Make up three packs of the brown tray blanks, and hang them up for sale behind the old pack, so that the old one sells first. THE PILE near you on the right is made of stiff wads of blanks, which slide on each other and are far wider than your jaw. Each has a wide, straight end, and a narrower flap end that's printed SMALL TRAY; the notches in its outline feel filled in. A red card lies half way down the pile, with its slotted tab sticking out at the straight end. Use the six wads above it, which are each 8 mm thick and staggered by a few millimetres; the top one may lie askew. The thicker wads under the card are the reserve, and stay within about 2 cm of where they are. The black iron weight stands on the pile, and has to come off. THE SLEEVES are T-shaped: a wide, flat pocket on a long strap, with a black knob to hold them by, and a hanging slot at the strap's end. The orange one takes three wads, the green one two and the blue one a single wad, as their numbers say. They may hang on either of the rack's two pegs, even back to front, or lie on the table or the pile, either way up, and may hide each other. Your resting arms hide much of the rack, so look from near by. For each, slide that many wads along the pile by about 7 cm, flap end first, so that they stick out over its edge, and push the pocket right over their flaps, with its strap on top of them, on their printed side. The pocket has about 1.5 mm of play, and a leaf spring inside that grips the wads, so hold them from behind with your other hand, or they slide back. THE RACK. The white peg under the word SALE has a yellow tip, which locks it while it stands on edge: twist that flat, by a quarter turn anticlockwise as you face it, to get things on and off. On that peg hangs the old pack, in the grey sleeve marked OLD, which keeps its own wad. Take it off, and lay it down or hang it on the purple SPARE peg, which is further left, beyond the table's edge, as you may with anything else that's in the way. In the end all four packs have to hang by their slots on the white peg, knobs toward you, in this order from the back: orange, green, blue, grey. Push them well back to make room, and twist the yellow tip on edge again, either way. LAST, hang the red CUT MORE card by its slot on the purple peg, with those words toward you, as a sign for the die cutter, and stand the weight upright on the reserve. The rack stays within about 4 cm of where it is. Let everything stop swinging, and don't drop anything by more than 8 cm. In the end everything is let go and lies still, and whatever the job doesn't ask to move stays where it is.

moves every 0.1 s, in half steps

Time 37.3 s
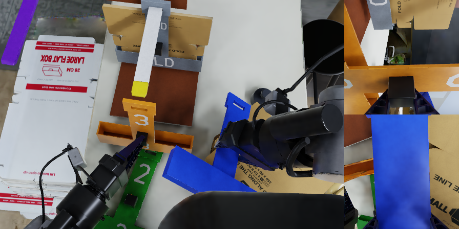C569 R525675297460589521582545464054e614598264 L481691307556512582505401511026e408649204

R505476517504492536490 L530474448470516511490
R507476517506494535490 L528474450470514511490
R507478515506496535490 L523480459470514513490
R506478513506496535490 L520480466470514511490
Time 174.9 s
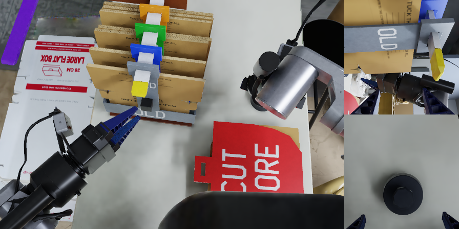C569 R559706344514591540594501465084e593628272 L479665315570500571499400501049e396639216

L514412489500534502500
L516444509502520500500
L510482525502508502500
L505500528
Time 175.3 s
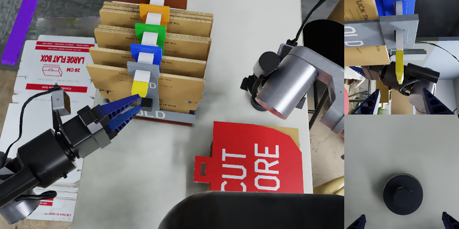C569 R559706344514591540594501465084e593628272 L481656317578500562499400501049e389629225

L503500518
L502502514
L502502514
L503502516
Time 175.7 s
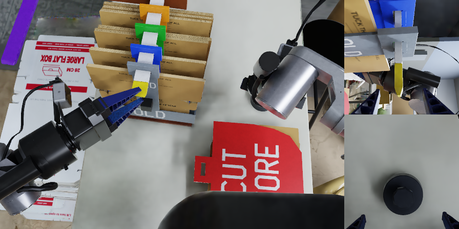C569 R559706344514591540594501465084e593628272 L482655320578500562500400500049e389629229

L504502513
L504502511
L504502511
L502502512
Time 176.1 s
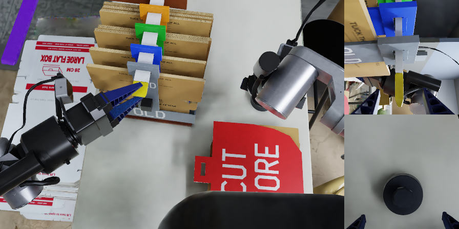C569 R559706344514591540594501465084e593628272 L482655323578500562500400500049e390630231

L501500508
hold
hold
hold
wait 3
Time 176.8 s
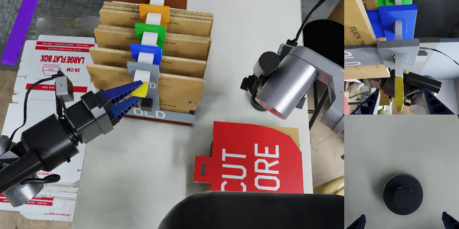C569 R559706344514591540594501465084e593628272 L482655324578500562500400500049e390630232

L500502500500500500460
L500502500500500500460
L502500500500500498465
L502498500502500498484
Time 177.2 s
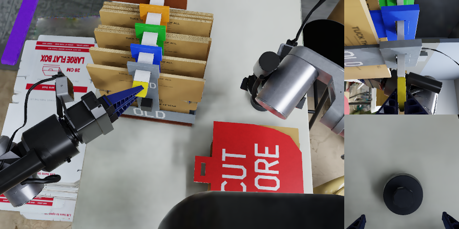C569 R559706344514591540594501465084e593628272 L482656324578500562500400500008e390630232

L500498500502500500492
L500498500500500500492
L502498500500500500492
L502498500503502516492
L502500500504506532492
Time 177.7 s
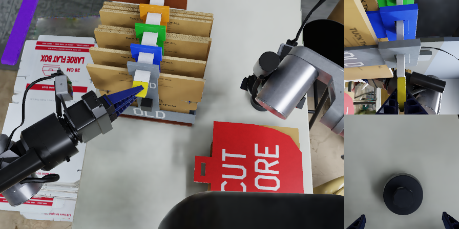C569 R559706344514591540594501465084e593628272 L482656324579505561507400499008e389627233

L502500498505508538492
L502500498505506538492
L500500500505506538492
L502500498505506540492
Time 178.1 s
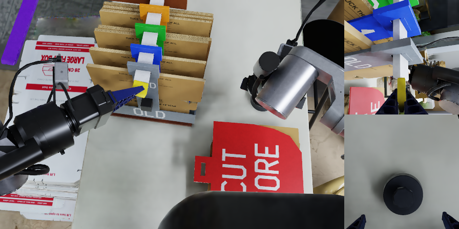C569 R559706344514591540594501465084e593628272 L482656324578523558531405496008e386613239

L500500498503504540492
L500500498503504538492
L500500498505506538492
L500500500503504538492
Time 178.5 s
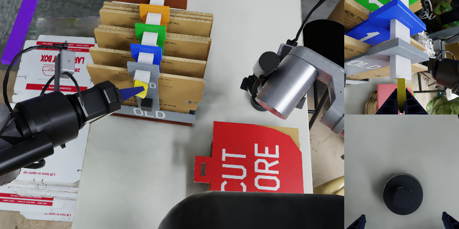C569 R559706344514591540594501465084e593628272 L482657324569545557559420492008e388593248

L500500500503504540492
L500500500503504542492
L500498500505504542492
L500498500505502540492
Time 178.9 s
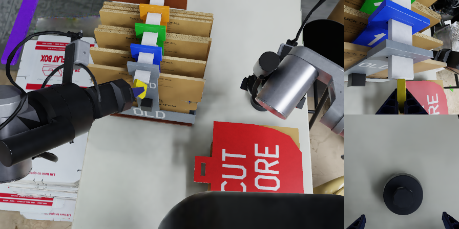C569 R559706344514591540594501465084e593628272 L482657324554562557579440490008e394580256

L500498500505502538492
L500498500503502538492e526492534
L500498500503502538492e529500538
L500498500505500538492
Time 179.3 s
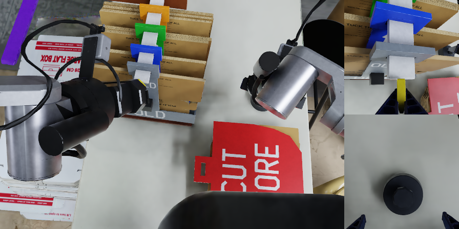C569 R559706344514591540594501465084e593628272 L481658324535574558593465488008e401576263

L498498500505502538492
L498498500505502538492
L498498500505500538492
L498498500507500537492
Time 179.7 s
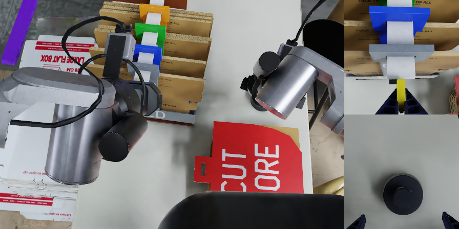C569 R559706344514591540594501465084e593628272 L481658324514579560599493487008e412573273

L500498500504500522492e537504528
L500498500501500506492e508510509
hold
hold
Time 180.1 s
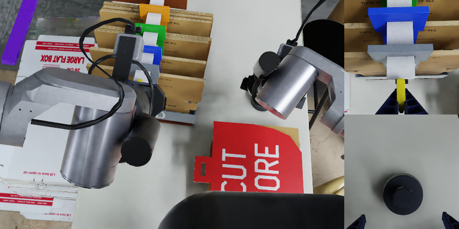C569 R559706344514591540594501465084e593628272 L481657324509579561599500486008e416573276

hold
L502498500500500500540
L502498500500500500540
L500500500500500500540
L500500500500500500540
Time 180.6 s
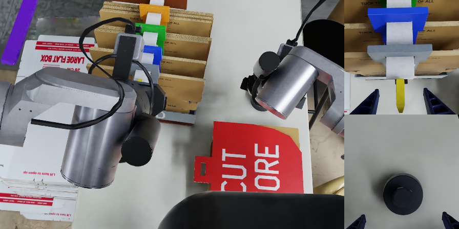C569 R559706344514591540594501465084e593628272 L481657324509579561599499487058e416573276

L500500500500500500539
L500500500500500500524
L500500500500500500508
hold
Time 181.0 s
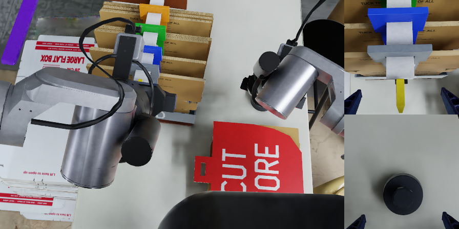C569 R559706344514591540594501465084e593628272 L481657324509579561599499487089e416573276

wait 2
L498518486495488493500
L496536474489476484500
L496546466487472482500
L498544466487472482500
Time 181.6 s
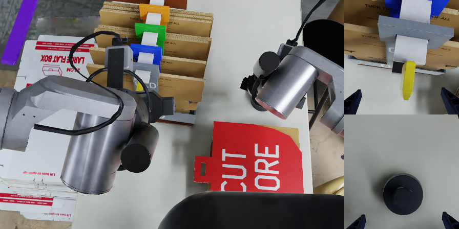C569 R559706344514591540594501465084e593628272 L480664319507582557599488505089e416577277

L500544465487474482500
L500542465487472482500
L506542464485472484500
L509540468483474485500
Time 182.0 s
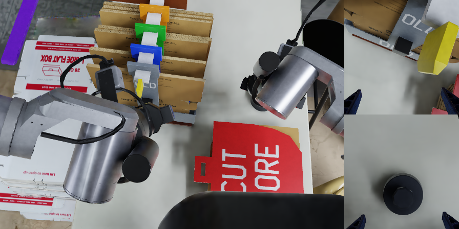C569 R559706344514591540594501465084e593628272 L480672312507586550593477527089e416582279

L513538471483472485500e502540512
L518536473483470485500e506542513
L521536472481472487500
L522534476482472489500
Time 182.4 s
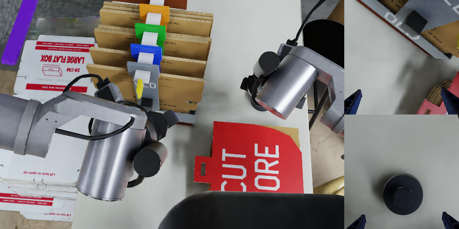C569 R559706344514591540594501465084e593628272 L484679307506591540582473549089e418589281

L527534479484470489500
L529534479482470489500
L533532480482470489500
L538530483482470489500
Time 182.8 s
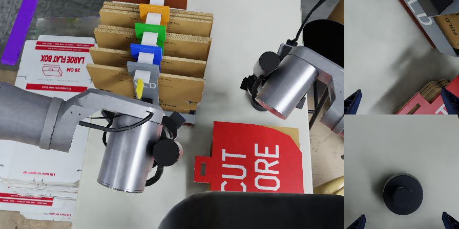C569 R559706344514591540594501465084e593628272 L490686302506595529567474570089e423595284

L542532483480470489500
L542532485482470491500e528546511
L542530485482470491500e528548509
L542532483480468491500
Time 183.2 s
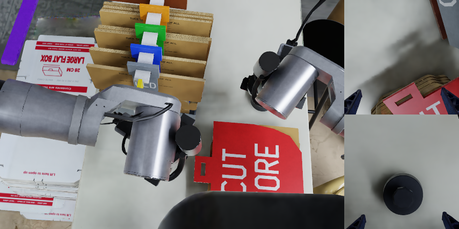C569 R559706344514591540594501465084e593628272 L499692299507598518548481586089e429603287

L543530489480468491500
L544530486482470491500
L527518493491482495500
L523516492491484495500
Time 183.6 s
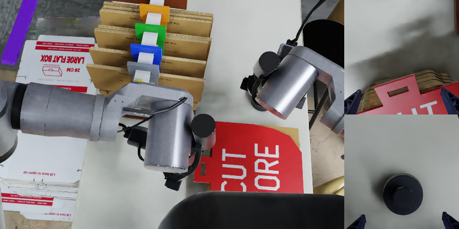C569 R559706344514591540594501465084e593628272 L506697297509599509531488594089e434608287

L527518491487480494500
L529520489487482494500
L517510495493488497500
L513508496496490499500
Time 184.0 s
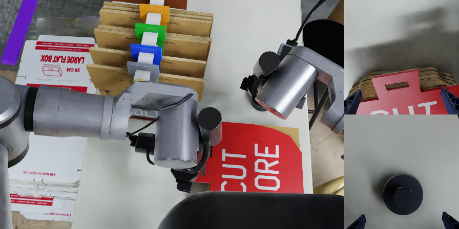C569 R559706344514591540594501465084e593628272 L510700295511599504520494598089e437611287

L515510495495490497500
L515510493493490497500e506522497
L513508494493492497500
L511508496496492499500
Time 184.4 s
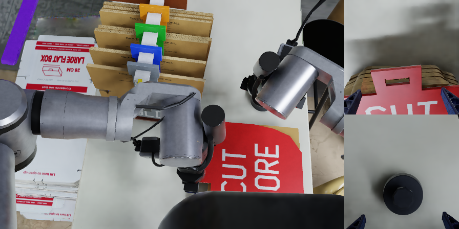C569 R559706344514591540594501465084e593628272 L513701294513599501514497599089e438614287

L511508496496492499500
L511508494495492497500
L509508494496494499500
L506504497
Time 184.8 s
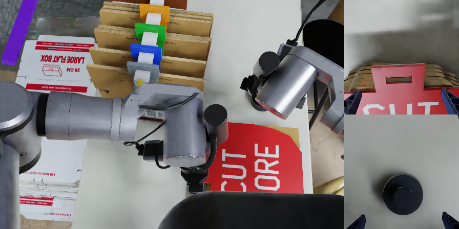C569 R559706344514591540594501465084e593628272 L514703294514599499509500600089e439616287

hold
hold
hold
R501516508 L502512500
R504528511 L504522497500498500500
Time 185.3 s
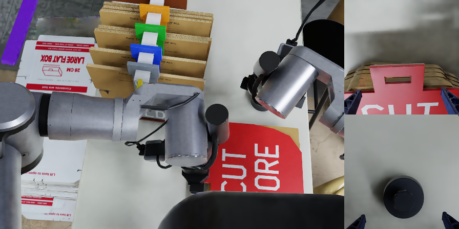C569 R559708345514591540594501465084e592628273 L515704294513599499509499600089e440616287

R504530510 L503524495
R503524508 L501520496
R501520506 L502516498
R501516504 L502514498
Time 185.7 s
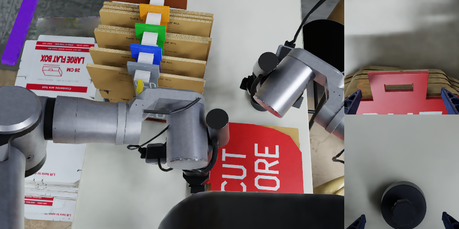C569 R560712346514591540594501465084e590630273 L515707293513599499508500600089e441618286

R500514502 L502514498
R500514502 L502514498500498498500
R500514502 L501512496
R501514504 L499512496
